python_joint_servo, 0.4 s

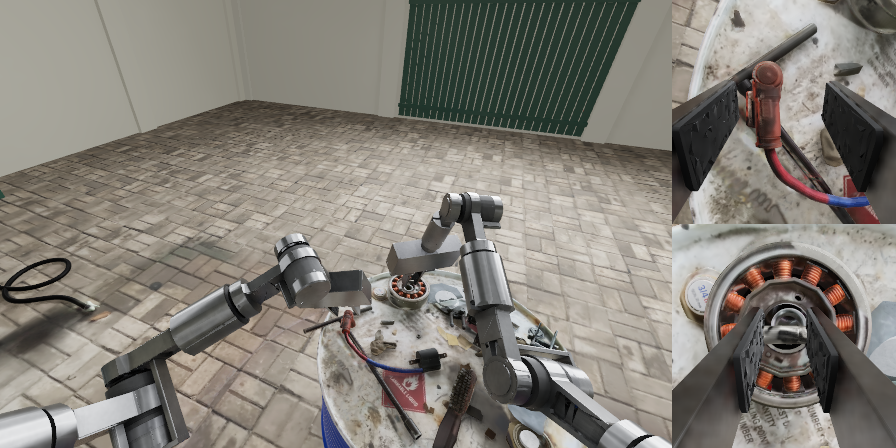R joints 156 -103 -74 -50 -16 94 -14, 703 -212 69, 34 7 -94, 21 -98 0, 23. L joints -132 -106 150 -82 -17 88 -60, 584 -33 85, 36 -31 -88, -18 -95 26, 47. Torso joints 286. Base. Camera 55 -2 688, 83 -1 -55, -1 -100 0
right.servo_j([2.724, -1.795, -1.299, -0.865, -0.279, 1.639, -0.249])
right.gripper.move(0.023)
left.servo_j([-2.296, -1.852, 2.618, -1.426, -0.302, 1.543, -1.052])
left.gripper.move(0.047)
torso.move(0.286)
base.move(0.000, 0.000, 0.000)

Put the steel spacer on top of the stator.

right.servo_j([2.737, -1.767, -1.344, -0.810, -0.231, 1.623, -0.219])
right.gripper.move(0.000)
left.gripper.move(0.046)
